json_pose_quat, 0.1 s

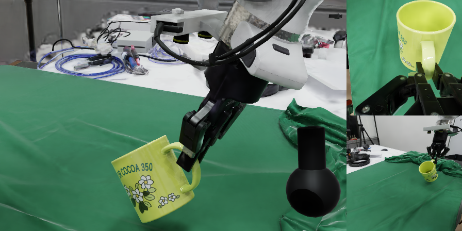R 414 -159 126, -8 41 -91, 99 -10 -13, 18. Camera -152 -398 459, 83 39 -40, 42 -91 0
{"arm": {"position": [0.414, -0.159, 0.126], "rotation": [0.187, -0.733, -0.645, -0.108], "gripper": 0.018}}

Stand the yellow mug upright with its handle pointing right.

{"arm": {"position": [0.428, -0.180, 0.100], "rotation": [0.264, -0.686, -0.644, -0.210], "gripper": 0.000}}
